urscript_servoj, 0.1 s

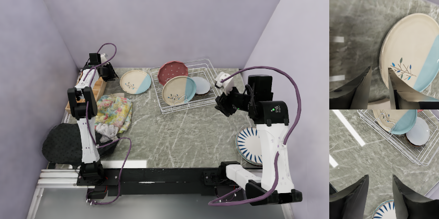R joints 2 61 87 -70 -30 -42, 232 -231 345, 61 52 -60, 76 -61 24, 40. L joints 5 144 124 -31 21 -16, 608 300 61, 63 -29 -72, 9 -89 44, 28. Camera -174 3 955, 52 -2 -85, -1 -100 2
servoj([0.0385, 1.0721, 1.5198, -1.2270, -0.5222, -0.7357]) # right
rq_move(138) # right
servoj([0.0906, 2.5133, 2.1559, -0.5328, 0.3639, -0.2797]) # left
rq_move(173) # left

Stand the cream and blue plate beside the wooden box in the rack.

rq_move(136) # right
servoj([0.0847, 2.5288, 2.1372, -0.5304, 0.3825, -0.2924]) # left
rq_move(172) # left
